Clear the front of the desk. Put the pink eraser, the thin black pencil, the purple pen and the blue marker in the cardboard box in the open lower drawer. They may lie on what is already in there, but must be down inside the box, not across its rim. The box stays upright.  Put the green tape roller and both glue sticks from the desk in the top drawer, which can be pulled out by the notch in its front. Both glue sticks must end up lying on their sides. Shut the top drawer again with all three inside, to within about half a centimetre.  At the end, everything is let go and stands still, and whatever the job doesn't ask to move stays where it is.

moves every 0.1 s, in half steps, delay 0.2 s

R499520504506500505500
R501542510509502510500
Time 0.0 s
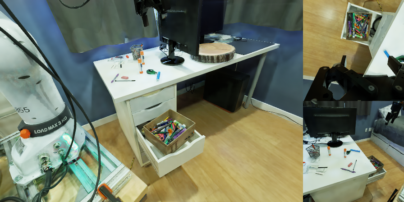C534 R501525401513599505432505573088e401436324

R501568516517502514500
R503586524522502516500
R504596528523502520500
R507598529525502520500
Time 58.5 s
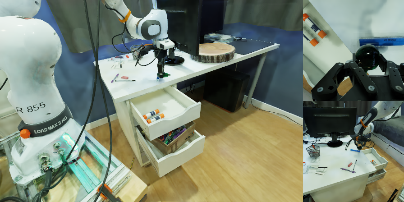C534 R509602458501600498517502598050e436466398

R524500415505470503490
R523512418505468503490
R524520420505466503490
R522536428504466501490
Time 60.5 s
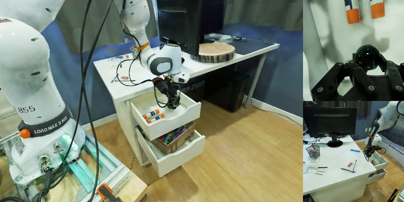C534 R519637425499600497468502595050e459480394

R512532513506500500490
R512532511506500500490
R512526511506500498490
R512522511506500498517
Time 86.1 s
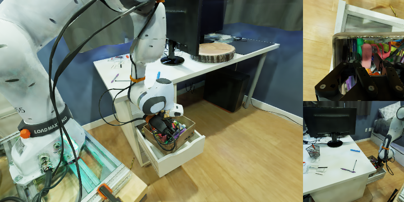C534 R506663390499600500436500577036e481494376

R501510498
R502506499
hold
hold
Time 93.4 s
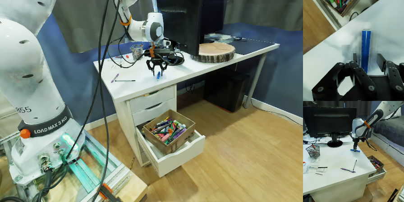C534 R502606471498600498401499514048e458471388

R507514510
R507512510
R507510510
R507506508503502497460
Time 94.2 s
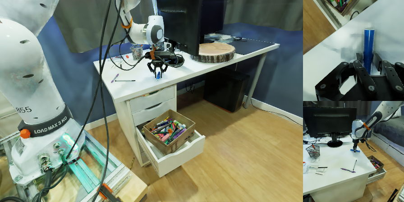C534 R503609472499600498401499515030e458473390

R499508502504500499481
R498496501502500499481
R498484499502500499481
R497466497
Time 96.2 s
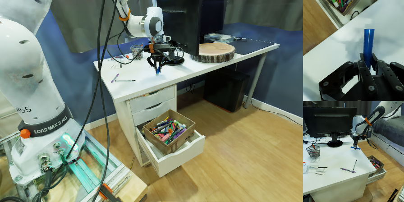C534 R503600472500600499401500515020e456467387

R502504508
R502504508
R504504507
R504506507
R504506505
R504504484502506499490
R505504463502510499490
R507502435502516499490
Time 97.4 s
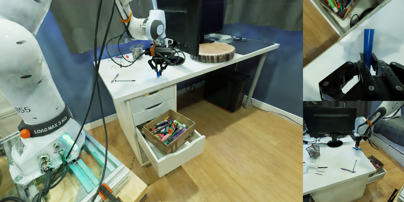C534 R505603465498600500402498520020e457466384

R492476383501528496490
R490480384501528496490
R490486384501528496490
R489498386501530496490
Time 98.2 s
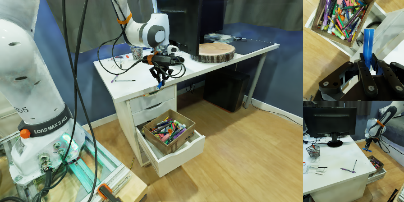C534 R506605435498600499410499544020e455456374

R489558430501532498490
R492574446501532498490
R494586458501530498490
R496594468501528498490
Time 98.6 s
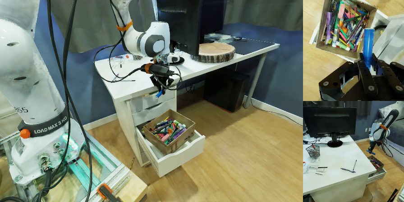C534 R505612424498600499417499556020e457457373

R498598473501528498490
R499600477501526496490
R503600482501526496490
R507600488501526496490
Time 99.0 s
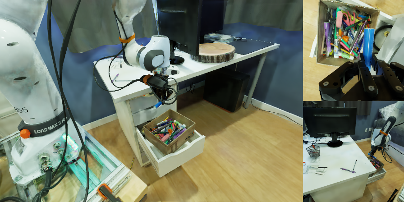C534 R504625418498600500425498566020e462464377

R509602489499526496490
R510604491499524496490
R511602495499520496490
R512576498500516494490
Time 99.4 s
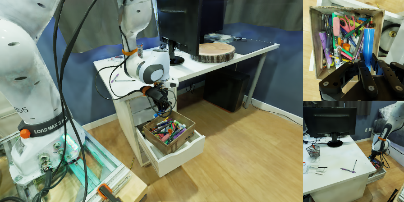C534 R503639414497600500433498575020e468474381

R513568502500510494490
R511558503500506494490
R512552505501504496490
R511546503501504496490
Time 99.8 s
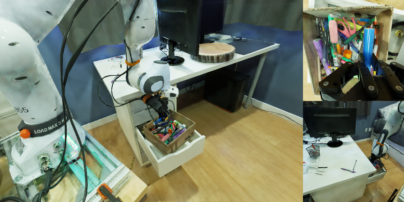C534 R503651413497600500438498579020e472484384

R511542503501504496490
R511536503501504496490
R511530503501504496490
R511526503501504496490
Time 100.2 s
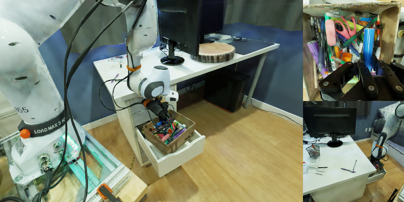C534 R503657413497600500438498579020e473490386

R511524503501504496490
R509524502501504496490
R509518502501504496490
R509514502501504496516
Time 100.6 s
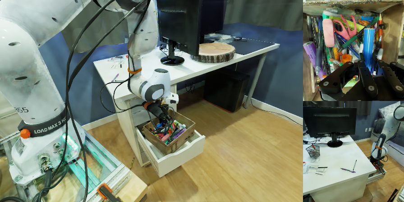C534 R503661413497600500438498579020e474494387

R509510502499504496516
R509506502499504496516
R508504500499504496508
R506502500
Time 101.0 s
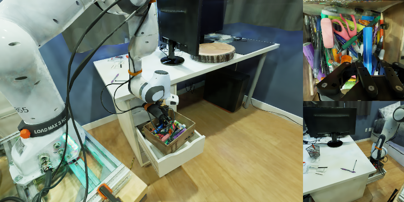C534 R503663413498600500438498579032e474496387

R504502499
hold
hold
hold
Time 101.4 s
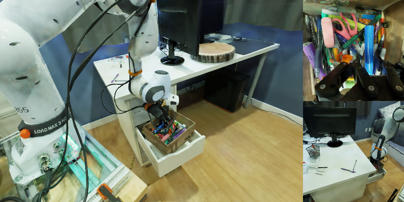C534 R504663413498600500440499580036e474496387

hold
hold
hold
hold
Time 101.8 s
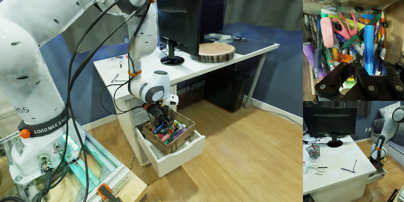C534 R504663413499600500440500580036e474496388

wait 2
R500478500
R500454500
R496408501500496500500
R488366502
R468330499499488502500
R462358493497488503500
R447352489495482506500
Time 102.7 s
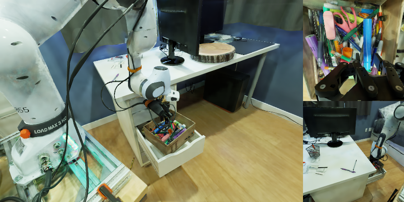C534 R506655416502600502440500580036e472490387

R438348488495478506500
R431336487495474506500
R441368484495478506500
R439362485495476506500
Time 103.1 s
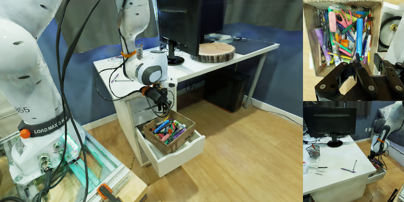C534 R503637419502600502435500576036e465473383

R435356486493474504500
R424354498493472504500
R417354510495470504500
R412374518495472504500
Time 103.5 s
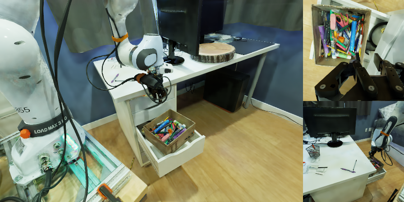C534 R498619421501600502428499570036e455459377

R414398520494472502500
R415426522494474502500
R418446525494476502500
R419464531494478502500
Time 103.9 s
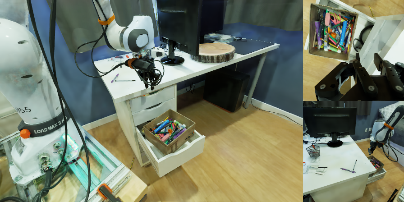C534 R487602428500600502421499561036e444448371

R421476536494480500500
R422484540494482500500
R426488545494482500500
R430488551494484500500
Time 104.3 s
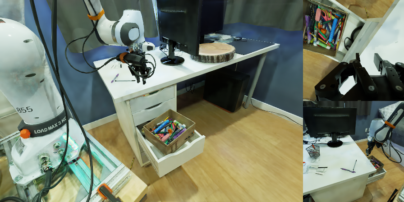C534 R476598437500600503415498552036e439446370

R435490553494484500500
R436496557494484500500
R436500559494484500500
R437504561492484500500
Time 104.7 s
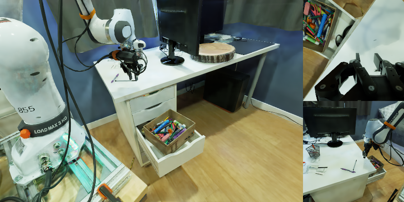C534 R465596446499600503411498546036e435446373

R439506560491484498500
R439508562493484498500
R439508562493484498500
R439508562494484500500
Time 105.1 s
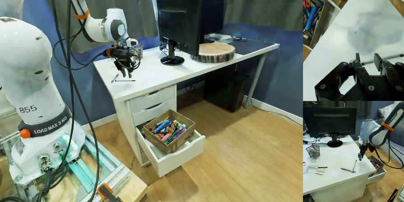C534 R454596456499600503408498539036e433447377

R439506562494484500500
R442506564493484498500
R443506561493484498500
R461506543493488498500
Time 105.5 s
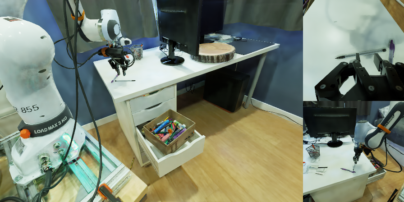C534 R444597467499600503405498532036e431450382

R468504539493490498500
R474504533493490498500
R478502530493490496500
R478502525493492496500
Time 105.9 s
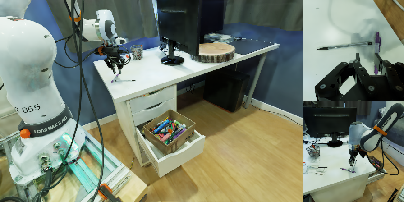C534 R436597475498600503404498527036e430453387

R486502517493494496500
R489502512493494498500
R493500511495494497500
R492500509495494497500
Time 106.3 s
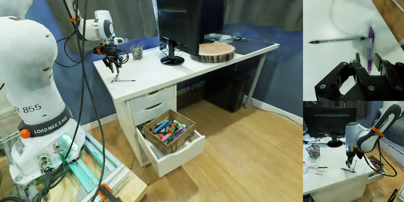C534 R432597479498600502403498524036e429455389

R492500509494494495500
R490500509493494496500
R490500509493494496500
R494498506493496498500
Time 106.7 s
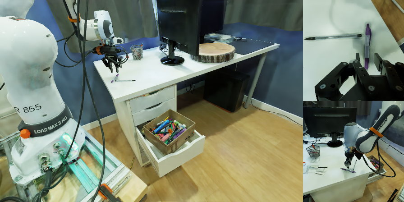C534 R430598481498600503403498522036e429456391

R499498502495496497500
R503498497495496497500
R505498494495498497500
R505498494495498497500
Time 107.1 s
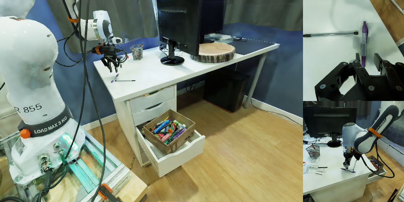C534 R429598483498600502402498521036e428457392

R505498494495496497500
R503498495495498497500
hold
hold
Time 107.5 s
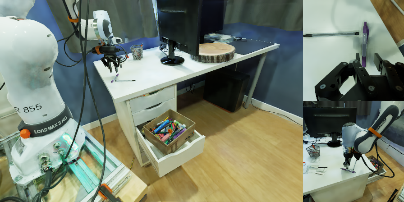C534 R429598483499600501402499520036e428457392

hold
hold
hold
hold
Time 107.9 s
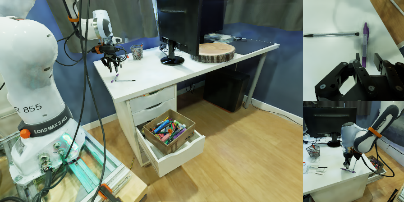C534 R429597482500600500402500520036e429457392

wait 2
R497516503
R495532504
R494546506
R494554508
R495552512
